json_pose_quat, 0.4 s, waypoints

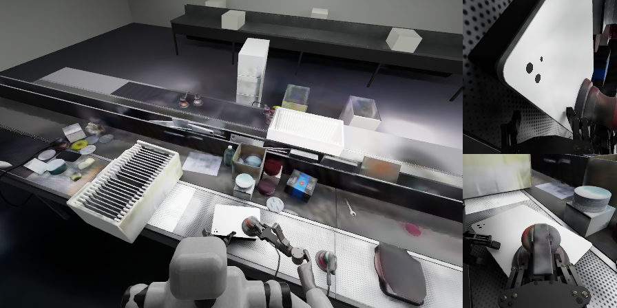R 385 -256 146, 71 66 -25, 69 -72 3, 39. L 359 -104 64, 59 -55 -59, 43 -40 81, 72. Camera -123 -56 1286, 70 -4 -72, -2 -100 3
{"right": {"position": [0.385, -0.256, 0.146], "rotation": [0.216, -0.729, -0.303, -0.575], "gripper": 0.039}, "left": {"position": [0.359, -0.104, 0.064], "rotation": [0.417, 0.816, 0.355, 0.183], "gripper": 0.072}}

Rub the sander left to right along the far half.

{"right": {"position": [0.376, -0.252, 0.144], "rotation": [0.219, -0.730, -0.303, -0.573], "gripper": 0.000}, "left": {"position": [0.352, -0.093, 0.040], "rotation": [0.391, 0.828, 0.364, 0.173]}}
